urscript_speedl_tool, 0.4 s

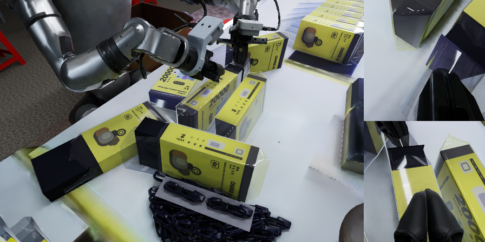R 71 322 483, 69 59 43, 61 -14 -78, 0. L 130 365 556, -11 70 -71, -99 -13 2, 0. Camera 446, -3 70 71, 100 5 0

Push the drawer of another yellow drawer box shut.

speedl(in_tool([-0.083, -0.030, 0.029, 0.10, -0.11, 0.15]), a=5) # right
rq_move(255) # right
speedl(in_tool([0.014, 0.016, 0.018, 0.01, -0.03, 0.01]), a=5) # left
rq_move(255) # left
